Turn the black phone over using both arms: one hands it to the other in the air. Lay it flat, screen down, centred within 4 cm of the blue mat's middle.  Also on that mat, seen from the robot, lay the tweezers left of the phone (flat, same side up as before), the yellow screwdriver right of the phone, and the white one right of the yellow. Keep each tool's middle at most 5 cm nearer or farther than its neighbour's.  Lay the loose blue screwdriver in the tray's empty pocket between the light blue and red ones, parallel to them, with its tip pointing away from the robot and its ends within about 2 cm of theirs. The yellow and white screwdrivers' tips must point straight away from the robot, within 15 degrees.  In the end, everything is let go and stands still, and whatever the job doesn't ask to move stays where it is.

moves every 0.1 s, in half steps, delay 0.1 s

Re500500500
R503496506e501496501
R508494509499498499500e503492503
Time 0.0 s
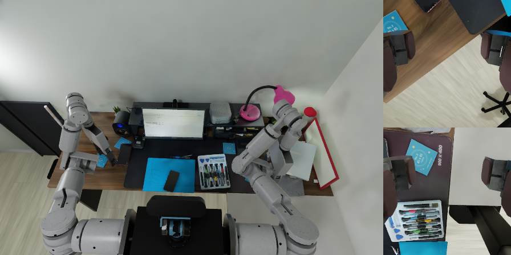C556 R598778355500600494499494400101e554735351 L375779384501600490574492434102e348736357

R515494507494498497500e504490504
R520494509492498497500e506488506
R524492510492498497500e510486507
R528492512492498497500e511482509
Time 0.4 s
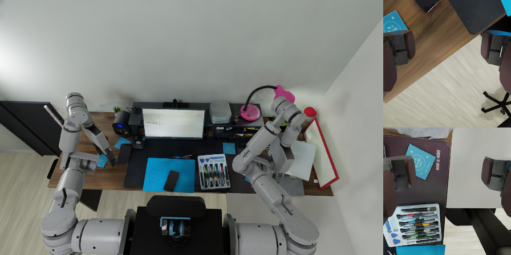C556 R602777356502599489500489401101e555733351 L375779384501600490574492434102e348736357

R532490513490496496500e511480509
R537490515487496496500e513478510
R539490517487496496500e515476510
R539492520487494496500e517474511
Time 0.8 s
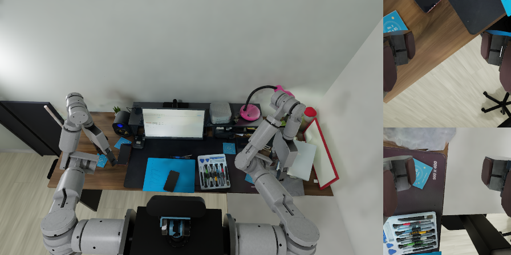C556 R608776358505598481501481402101e557730353 L375779384501600490574492434102e348736357

R541492522486492497500e518472510
R544492524486492497500e520468512
R544494527486492497500e521466510
R541498530486488497500e521466510
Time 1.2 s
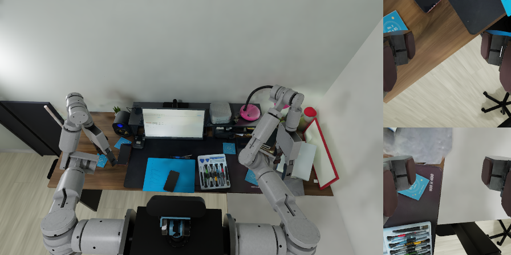C556 R619775363510595470506469405101e562724356 L375779384501600490574492434102e348736357

R541500533486486497500e521466510
R539502537486486497500e523462509
R535504539487484498500e524460507
R529508541489482500500e525460506
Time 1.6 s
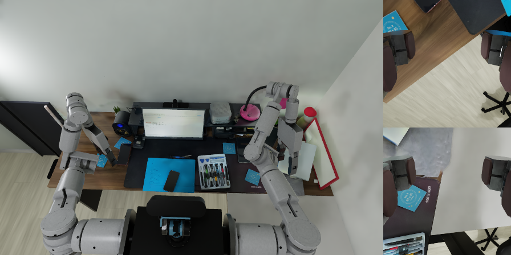C556 R628776370516591461514459410101e567716358 L375779384501600490574492434102e348736357

R525512546490482498500e525458506
R519516545492480500500e527456505
R511520548493478504500e528454503
R502522551493478504500e533450502
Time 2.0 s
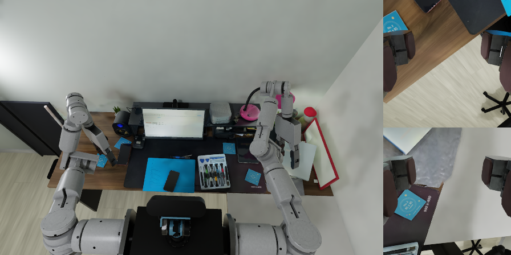C556 R633779380522587457527452416101e572708359 L375779384501600490574492434102e348736357

R492522552496476504500e531452500
R482524551497474506500e527454499
R471526551499474507500e530452496
R461526549500472508500e533450493
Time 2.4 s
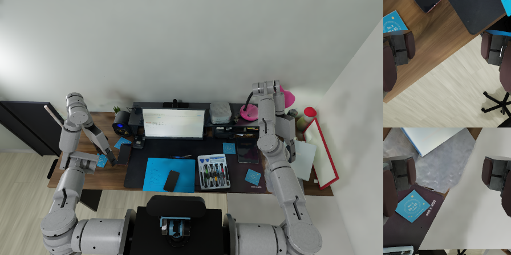C556 R631786390527587458543450424101e578699359 L375779384501600490574492434102e348736357

R450524546501472510500e531450492
R456514538501474507500e531452492
R427520540504472513500e534452492
R409520536505472517500e534454489
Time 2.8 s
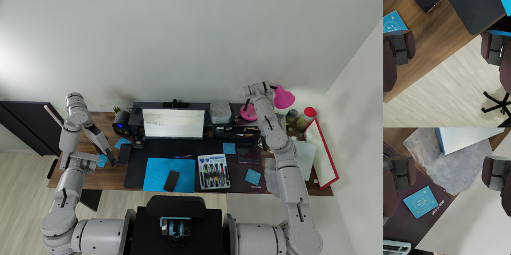C556 R623790399530588464558453433101e584690357 L375779384501600490574492434102e348736357

R415510527506472514500e530458488
R405508523506472514500e528460486
R401502513508472514500e527458485
R397498506508472514500e528454480
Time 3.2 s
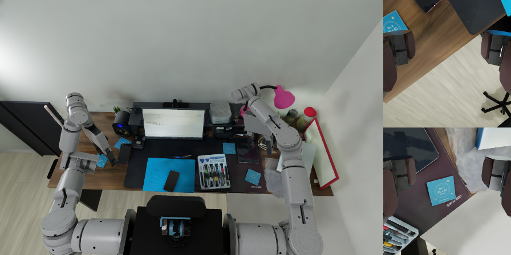C556 R600795406525593475578465447101e591681355 L375779384501600490574492434102e348736357

R402490498507474513500e524462482
R395488490507474516500e524464482
R397484483507474516500e526462480
R403480478508476514500e523466480
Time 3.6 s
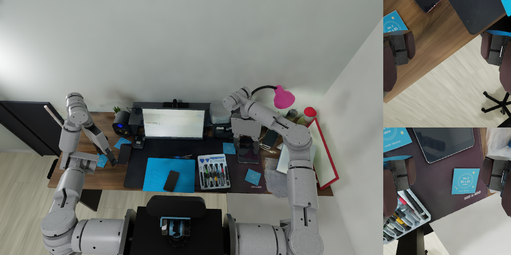C556 R578794405519597485590476463101e596673351 L375779384501600490574492434102e348736357

R406478472508478514500e523468480
R413478468507478513500e519472482
R418478465506480511500e516474482
R425478461506482511500e514476483
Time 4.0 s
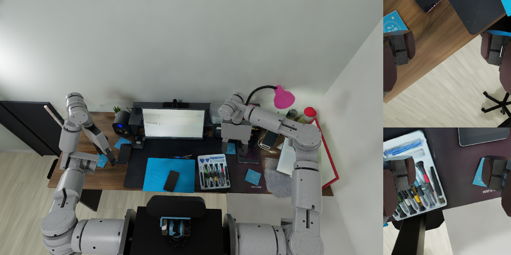C556 R558790398511599492597488477101e601667347 L375779384501600490574492434102e348736357

R434478461506482511500e517478483
R442478461506484509500e513480485
R449480463504486507500e510484487
R458484466503488506500e509486489
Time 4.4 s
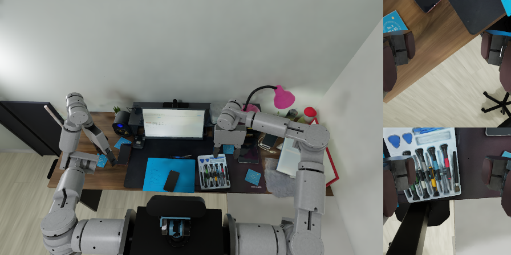C556 R544786390504600497599496489101e604662344 L375779384501600490574492434102e348736357

R466486471503490506500e507488490
R475488477501492504500e506490492
R483492483500496503500e503492494
R490496490e501496496
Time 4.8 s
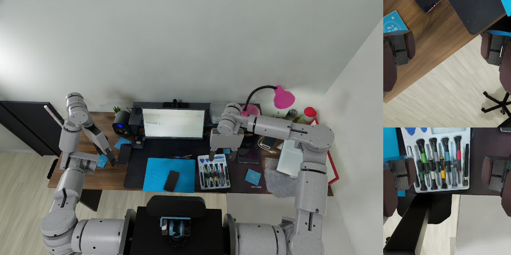C556 R538783384500600498600500496101e605661343 L375779384501600490574492434102e348736357

R497498497e501498499
hold
hold
hold
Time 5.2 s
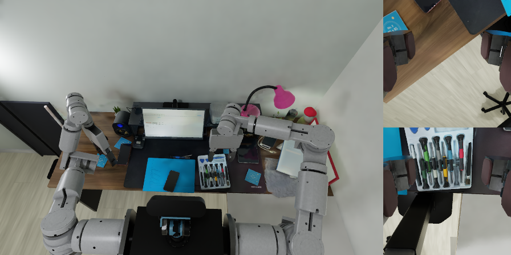C556 R537783384499600499600501496101e605660342 L375779384501600490574492434102e348736357

hold
R490504504500506500467
R482510507500512503467
R479514510499516504500e470480493
R479514510497516503500e459472490
R481510513500516500500
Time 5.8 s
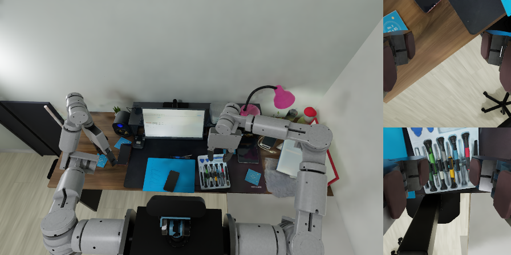C556 R533785385497600497599503486068e602659342 L375779384501600490574492434102e348736357

R483510508499514501500
R483512508499512501500
R479514510499514501500e456482492
R477514508497516503500e449478488
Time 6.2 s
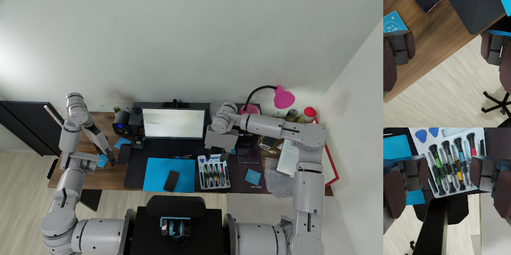C556 R529787387495600497597504476068e597657342 L375779384501600490574492434102e348736357

R481510515499518501500
R486510508499512501500
R484510507499510501500
R480512508499514501500e467496498
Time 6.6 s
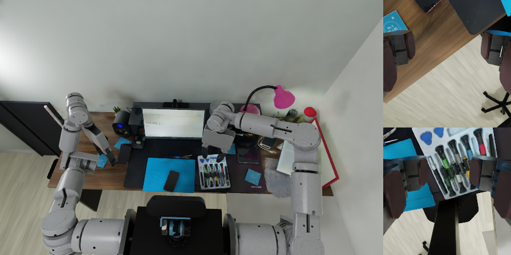C556 R525789389493600496594505466068e590655341 L375779384501600490574492434102e348736357

R477514508497516503500e463496497
R479512513499516501500
R486510508499512501500
R484510507499510501500
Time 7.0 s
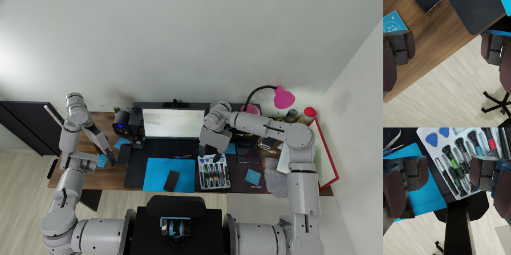C556 R521792390491600495589506455068e585656342 L375779384501600490574492434102e348736357

R480512508499514501500
R477514508497516503500
R477516508497516503500
R484512507499512501500e477502500
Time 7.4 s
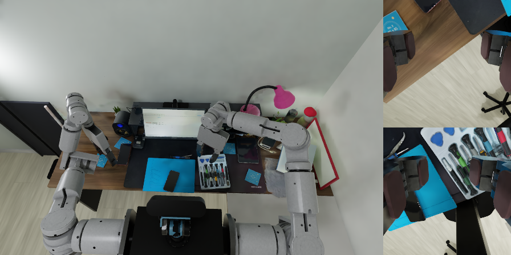C556 R517795392489599495584506446068e582658343 L375779384501600490574492434102e348736357

R484510507499512501500e477502500
R482510510499514501500
R477514508499516501500
R477516508497516503500
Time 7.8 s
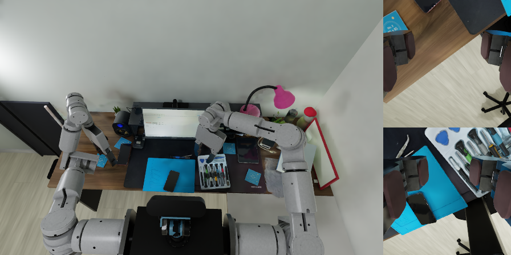C556 R513797394487599494577506437068e578659344 L375779384501600490574492434102e348736357

R484510507499510501500
R484510507499512501500
R480512508497516503500
R479514510497516503500
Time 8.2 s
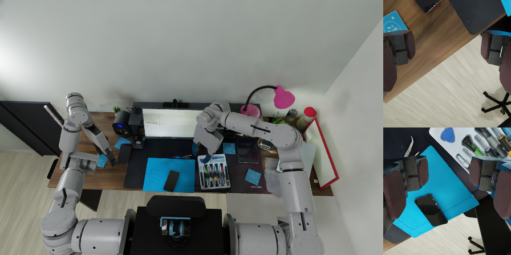C556 R509800395485599494570506429068e575662345 L375779384501600490574492434102e348736357

R476514510499516501500
R483510505499510501500
R486510506499510501500
R480514508499514501500
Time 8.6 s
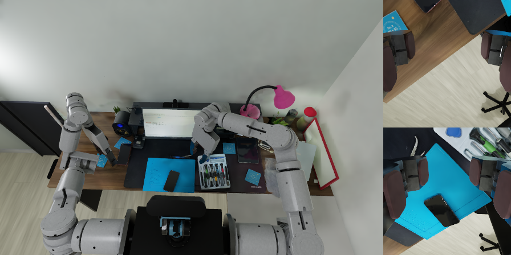C556 R505802397483598494563506422068e572664346 L375779384501600490574492434102e348736357

R477514508497516503500
R477514508497516503500e496518510
R484510507499512501500
R482510504499510501500
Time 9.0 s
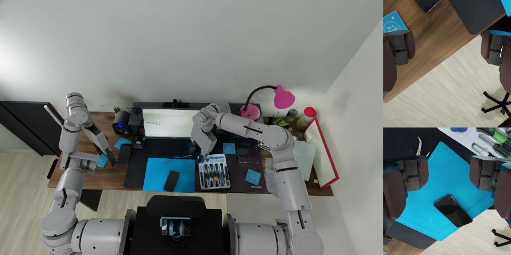C556 R501805399481598495553506415068e570667347 L375779384501600490574492434102e348736357

R480514508499514501500
R477516508497516503500
R477514508497516503500
R484510507499512501500
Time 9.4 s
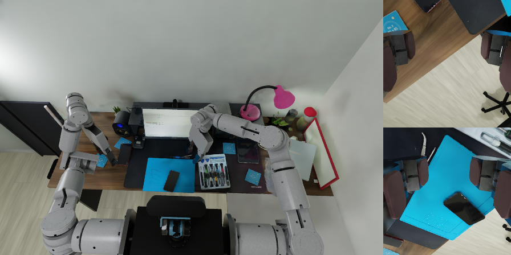C556 R496808400479598495544505410068e568670348 L375779384501600490574492434102e348736357

R484510507499512501500e501512507
R480512508500514503500e500516508
R476514507499514504500
R477514508497516503500
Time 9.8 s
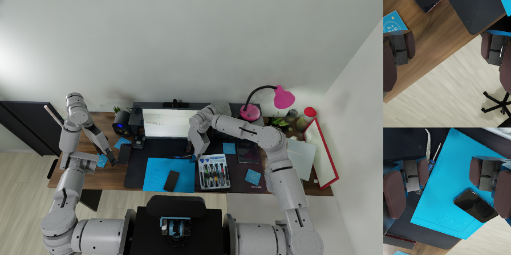C556 R492810402477597497534505406068e567672349 L375779384501600490574492434102e348736357

R483510505499512501500
R484510507499510501500
R482512510497514503500
R477516508497516503500
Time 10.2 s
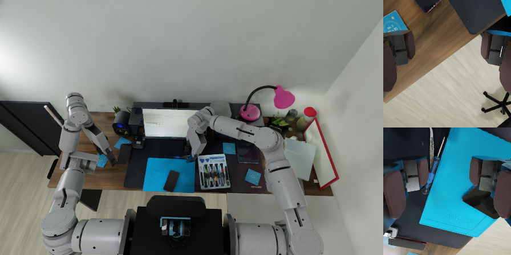C556 R488812404475597498525504403068e565674350 L375779384501600490574492434102e348736357

R477516508499516501500
R483510505499512501500
R486508506499510501500e503516509
R484510507499512501500e503518509
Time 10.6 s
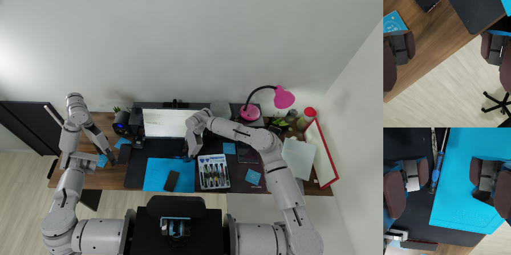C556 R484815405474597499514503401068e562677350 L375779384501600490574492434102e348736357

R480510503497510503500
R484510504499510501500
R486508506499510501500
R489508506499508501500
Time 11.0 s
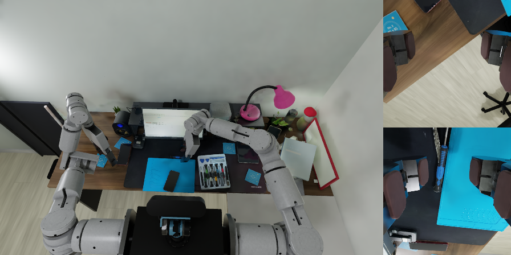C556 R481817406472596500506502400068e561680351 L375779384501600490574492434102e348736357

R490506504499506501500
R491506503500506500500
R491506503500506500500
R491504503499506501500e506510506
